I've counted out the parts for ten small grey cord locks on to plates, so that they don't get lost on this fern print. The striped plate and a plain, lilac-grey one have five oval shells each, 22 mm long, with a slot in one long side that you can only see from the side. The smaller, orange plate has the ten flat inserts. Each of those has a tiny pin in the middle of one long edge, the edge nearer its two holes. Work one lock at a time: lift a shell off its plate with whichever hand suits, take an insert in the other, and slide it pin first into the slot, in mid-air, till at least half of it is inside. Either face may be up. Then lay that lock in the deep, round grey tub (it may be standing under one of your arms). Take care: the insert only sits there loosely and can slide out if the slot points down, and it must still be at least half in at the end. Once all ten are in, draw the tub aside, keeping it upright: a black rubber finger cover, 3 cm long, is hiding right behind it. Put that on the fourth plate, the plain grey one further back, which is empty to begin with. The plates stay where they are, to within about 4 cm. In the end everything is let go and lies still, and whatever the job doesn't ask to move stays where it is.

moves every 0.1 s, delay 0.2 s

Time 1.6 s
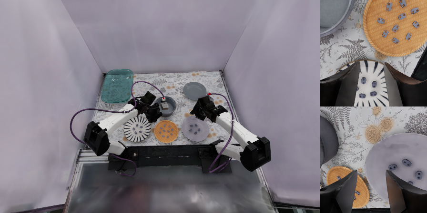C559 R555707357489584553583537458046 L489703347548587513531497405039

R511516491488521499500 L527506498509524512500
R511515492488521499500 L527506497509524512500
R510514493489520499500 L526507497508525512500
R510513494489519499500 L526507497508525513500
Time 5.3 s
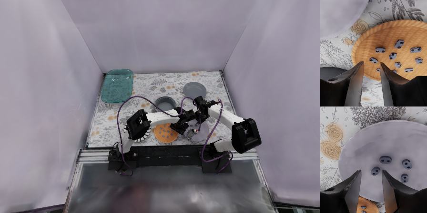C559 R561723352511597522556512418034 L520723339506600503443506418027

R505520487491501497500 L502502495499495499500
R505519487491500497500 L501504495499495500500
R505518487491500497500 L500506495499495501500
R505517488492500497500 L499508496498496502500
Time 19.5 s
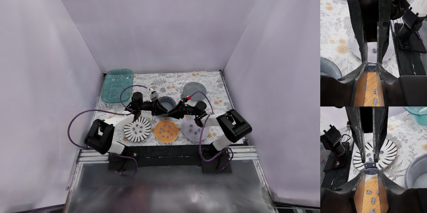C559 R507688350400493506503534594021 L508683351600508498500474404015

L500504499
L501504498498501501490
L501504498
L501504498
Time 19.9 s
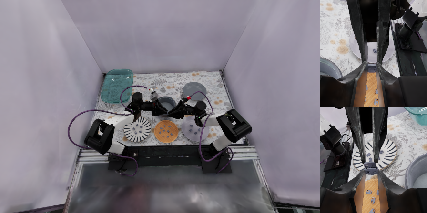C559 R507688350400493506503534594021 L508683351600507498500474403015

L501503499
L501503499
L501502499
L500502499
hold
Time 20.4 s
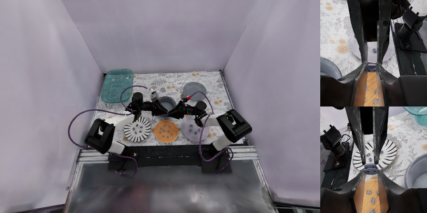C559 R507688350400493506503534594021 L508683351600508498500474404015

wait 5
L500502498
L501504498
L501504498
L500504498
L500503498499501500514
L500503498499501500512
L499502498499501500511
R500500502 L497500498
R504513509497504493490 L488500497497497504500
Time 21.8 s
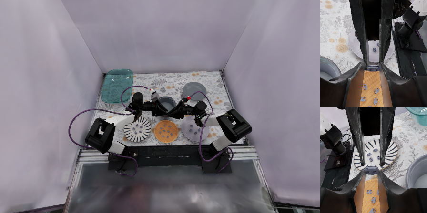C559 R507688350400493505502533594021 L508684351600508498500473404025

R509526516494505486490 L478499495494493508500
R508526515494505486490 L479498495495493507500
R511525523494508483490 L481498494496489509500
R514528528494511480490 L484504496496485512500
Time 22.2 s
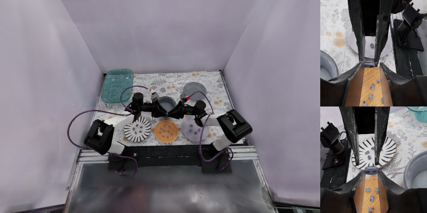C559 R507690352400497507505533594021 L506686349599513498503466406026

R511525536494513476490 L485511495494481516500
R507521539495513474490 L487513494494480517500
R501521538495512473490 L489515493493479518500
R499525534494512473490 L489518496492477519500
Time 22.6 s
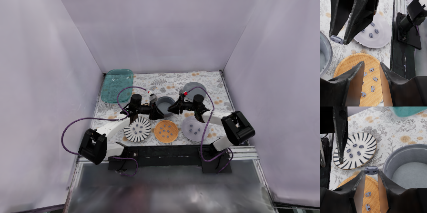C559 R508691361402507518519530594021 L502687346597523506515458410026

R496534530492511472490 L489518497491476519500
R494543526490510471490 L489516499492475518500
R494549524490511471490 L490512501492475517500
R496550522491511472490 L491509502494474517500
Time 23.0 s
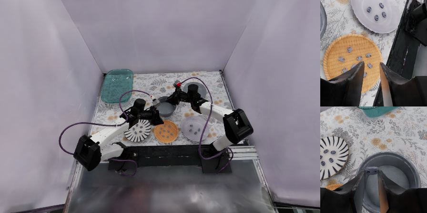C559 R505688380410525536541518589021 L501695338587546516539454420026

R497553518491511473490 L493505504494474516500
R498555516492511473490 L496500506496474515500
R495555511493509476490 L497499507496473514500
R491553506494506479490 L497502507495473514500
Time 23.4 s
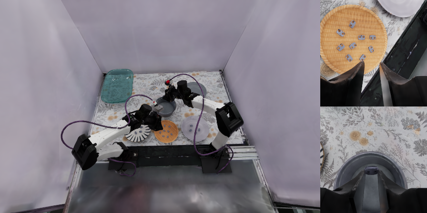C559 R500696390423544547556509583021 L498704332571567521561456435026

R490554498494503483490 L497503506494473514500
R491555493493500487490 L498503506495473514500
R496553490493498490490 L499502505495474514500
R498549491493497492490 L500503503495474513500
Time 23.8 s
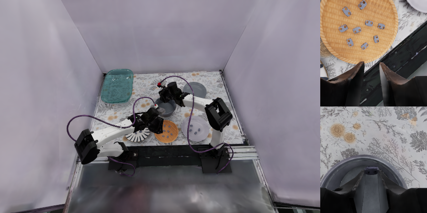C559 R495709395436556552563500578021 L497709328551582524580464452026

R500540492494497495490 L500504503495474513500
R500535490494496496490 L500505502495474513500
R500529488494496496490 L501504502495475513500
R501527486494495496490 L501503503496477511500
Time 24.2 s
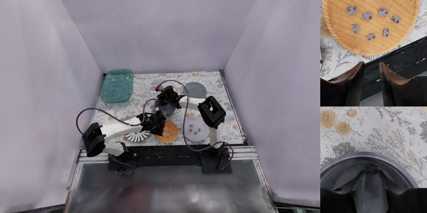C559 R494719395440561552564498577021 L496714324532592523592476469026

R502526485494495496490 L502500505498480508500
R502524485494495496490 L502499506500484505500
R503523484493495496490 L504498507502488503500
R503523483493496496490 L506498508503490501500
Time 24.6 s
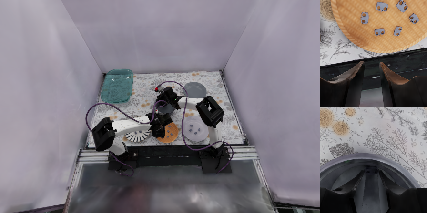C559 R493722396440561552564498577021 L494719321510598516599491490026

R504523483493496496490 L507498509504491501500
R504524483493495496490 L507498510504491500500
R504524483492495496490 L508497511504492499500
R505525483492495496490 L508494512505494498500
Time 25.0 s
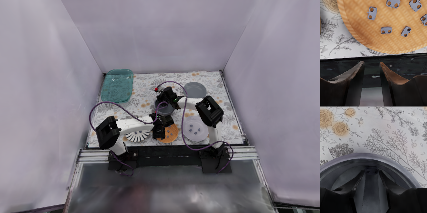C559 R493723396440560552564498577021 L493721319503599513600498497026

R505524483492496496490 L509492513505496497500
R505523483493496496490 L510491513506497496500
R505522483493496496490 L510491514506497496500
R505522482492495496490 L509491513506497496500
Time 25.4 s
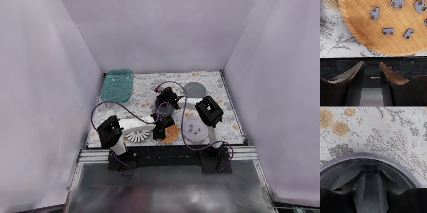C559 R493723396440561552564498577021 L493722318501599512600499501026

R505522483493496496490 L508492512505498497500
R505519485493496496490 L505494509504499498500
R504513488495497497490 L503496506503499498500
R501506492497498498490 L502498503
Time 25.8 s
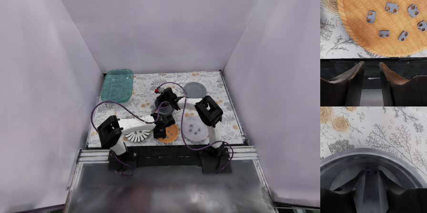C559 R493725395440562551564498577021 L495721320501599515600498502026

R500501496 L502499501
L502499500
R500498501
R500498502
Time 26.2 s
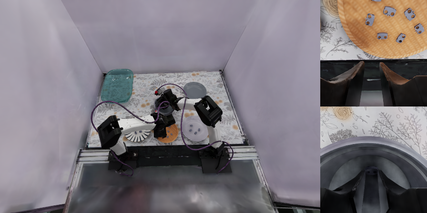C559 R494729391441566546561500579021 L495721321502598517600498503026

R500497502
R500497502
R500497502
R500497502
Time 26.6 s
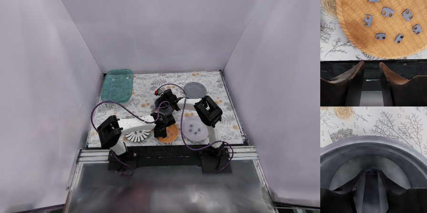C559 R494729391441566546561500579021 L496720321503598518600497503026

R500497502 L498501499
R500497502 L498502499
R500497502 L498502499
R500497502 L499502499
R500498502 L498502499
R500497502 L498502499
R500498502 L499501499
R500498502
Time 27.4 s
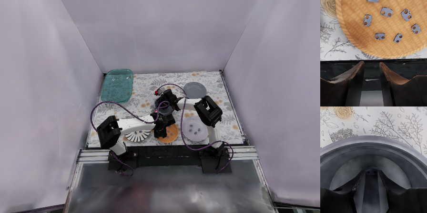C559 R494729391441566546561500579021 L496720321503598518600496503026

R500498502
R500498502
R500498501500500501514
R500498501500500501509
R499497501500500501508
R498496500
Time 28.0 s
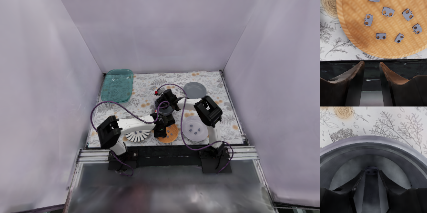C559 R494729391441566546561500579021 L496720321503598518600497503026

R502492497499501499500
R506489494497501498500
R512478493495505497500
R515466493495509498500
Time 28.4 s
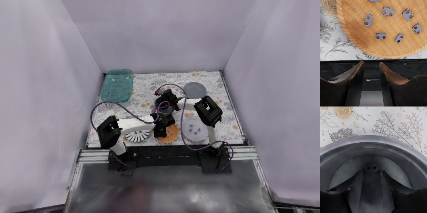C559 R495730391441567545561500579030 L496720321503598518600497503026

R516452496496513500500 L502502504
R515445500498516501500 L505504508
R515448503498516502500 L507505510500500499500
R520453500497518501500 L509506513
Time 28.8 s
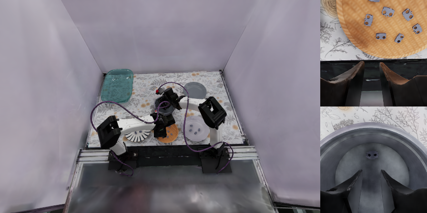C559 R498723388446571545565502576030 L496720321503598518600497503026

R527459497496519501500 L512506516501500497500
R528464496496518501500 L512505515501500497500
R535468494496520502500 L512506515
R542473493496522502500 L512507514500501499500
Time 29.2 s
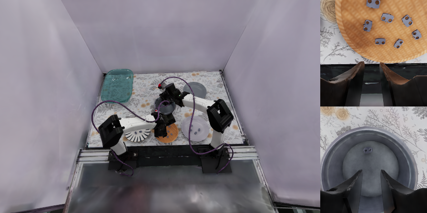C559 R502709387451571551574503567030 L496722323503598518600497504026

R539482493496520501500 L511506513
R543495487494521500500 L510506512
R546509481492521499500 L509506511
R544517480491519498500 L508505510
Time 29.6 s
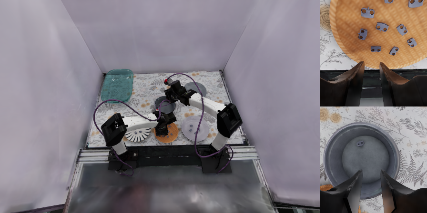C559 R511699386457569558584506554030 L498724326502598518600497504026

R545517478492520498500 L508505510500500499500
R543515478494520499500 L508504510
R542516477494520499500 L508504510
R543518475494520499500 L507503509
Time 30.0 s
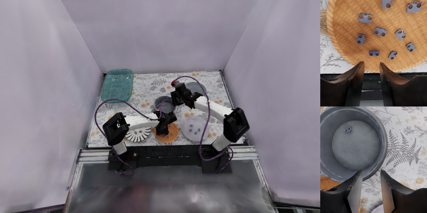C559 R522701380467573560591509541030 L499725327502598517600497504026

R542520475495520499500 L507503508
R543523471494520499500 L506502508
R542525470494520499500 L506502507
R541525470495520499500 L505502507
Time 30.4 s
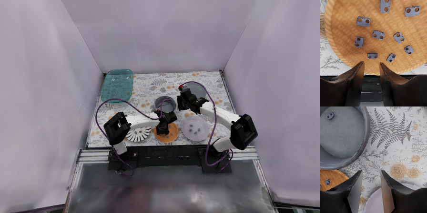C559 R532705372475575561596510527030 L499726328502598517600497505026

R540527469495519499500 L505502506
R531522478496516499500 L504502505
R529523479496514498500 L503501503
R526524480496513497500 L502500502
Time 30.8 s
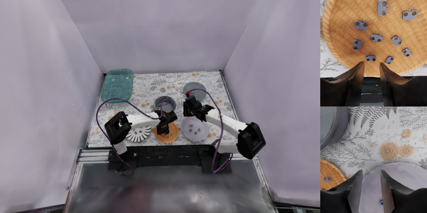C559 R541710364482577561598511514030 L500726329503598517600497505026

R528528477496513497500
R525525479496512497500
R519517486497509498500
R514517490496507496500
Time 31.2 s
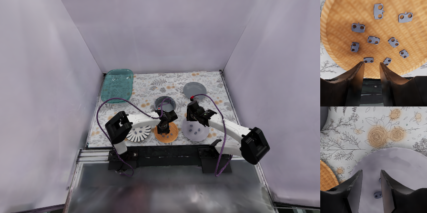C559 R548717357489579560599511504030 L501727330504598518600496504026

R512518490495506495500
R512521489494505494500
R513522489494505493500
R512522489494504493500
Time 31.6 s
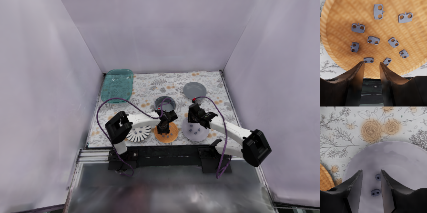C559 R550719355491580560599512500030 L501727330504598518600496504026

R511521489494504493500
R511520489494503493500
R511520489494503493500
R511517490495503494500
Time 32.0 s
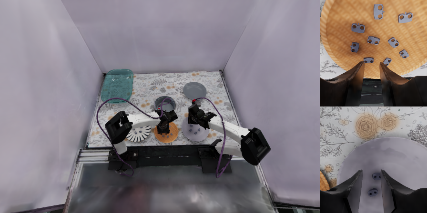C559 R551722353494582557600509498030 L501727330504598518600496504026

R510515491496503495500
R509512492496503495500
R509511493497503495500
R509511493497503495500
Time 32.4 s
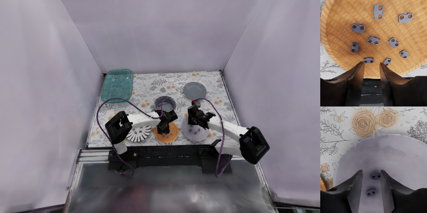C559 R552724353495583555600507498030 L501727330504598518600496504026

R509511494497503495500
R508510494497503496500
R506507495497502497500
R504503497
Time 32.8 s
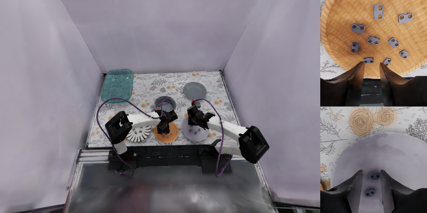C559 R553725352497584555600505497030 L501727330504598518600496504026

R502501498
hold
hold
hold
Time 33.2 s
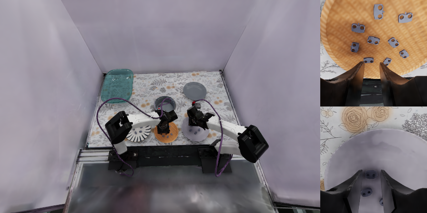C559 R554727351500585553600503495030 L501727330504598518600496504026

hold
R498500500500502502500 L498504499499500503500
R497500499500504504500 L497508498498501504500
R497500499500504503500 L497508498498501504500
R497502498500503502500 L498507498499501503500
R498502499 L498505499499501503500
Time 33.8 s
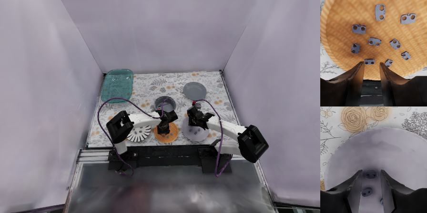C559 R554727351500585553600504493030 L500728330501599516600498504026

R499502499 L499504499
R500504499499500499500 L499503499
R500506499498500498500
R501508499497500498500
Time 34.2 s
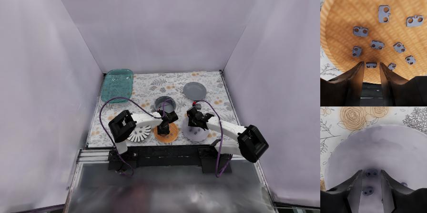C559 R554728350500585552600505491030 L500731329499599515600501504026

R500507499497500498500
R499503501
R499500502
R498498503
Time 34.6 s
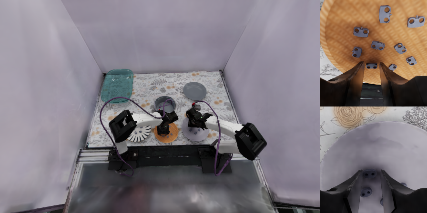C559 R555730349503587549600501491030 L500731329498599514600501504026

R498497503
R498497503
R498497503
R498497503
R498497503
R498497503
R498497503
R497497503
R497497502
R497498502
R499499501
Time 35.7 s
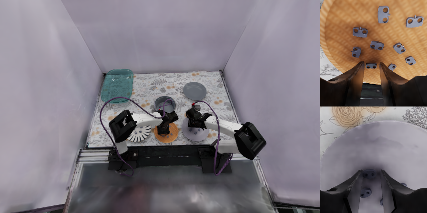C559 R555730349503587549600501491030 L500731329499599515600501503026

hold
hold
R499500500500500500471 L500499499
R499500500500500500471 L499500498
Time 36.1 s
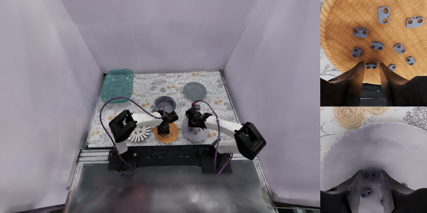C559 R554730349503587549600501491030 L500731329498599515600501503026

R499500500500500500481
R500500500500500500481 L499501499
R500498501501500501481 L499502499499500501500
R499496501502500502490 L498502499
R499496501 L498502499
R499496501 L499503499
R499497501 L499503498
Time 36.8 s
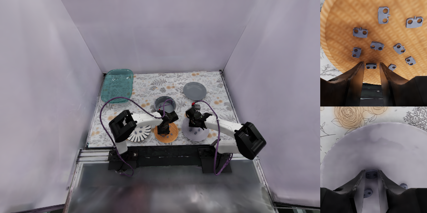C559 R554730349503587549600501491020 L500731330498599515600501503026

R499498501 L499502499
R499498500 L499502499
R499498500 L499502499
R499498500 L500502499
L500502499
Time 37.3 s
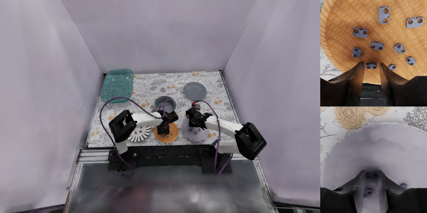C559 R554729349502587550600502491020 L500731329498599515600501503026

hold
R500502499
R501502499
R501502499
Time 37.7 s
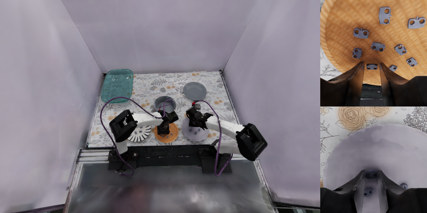C559 R554728350501586551600503492020 L500731329498599515600502503026

R501502498
R501502498
R501502498
R502502498
R501502498
R501502498
R501502499
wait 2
